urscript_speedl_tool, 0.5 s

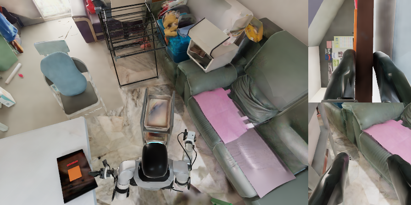R 263 1122 459, 22 35 91, 97 0 -24, 44. L -402 1168 186, -100 -2 2, -2 100 -4, 18. Camera 1941, 1 84 53, 100 -1 0

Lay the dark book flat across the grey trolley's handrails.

speedl(in_tool([0.000, 0.000, 0.000, 0.00, 0.00, 0.00]), a=5) # right
rq_move(97) # right
speedl(in_tool([0.172, -0.083, 0.048, 0.06, 0.65, -0.03]), a=5) # left
rq_move(255) # left
